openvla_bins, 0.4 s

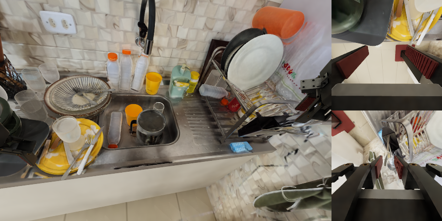R 390 8 422, 26 46 85, 33 -87 37, 31. L -401 141 387, -20 65 73, 96 -1 26, 86. Camera 721, 21 -65 -73

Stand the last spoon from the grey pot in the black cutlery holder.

50 113 151 125 99 146 96 128 128 128 128 128 128 255
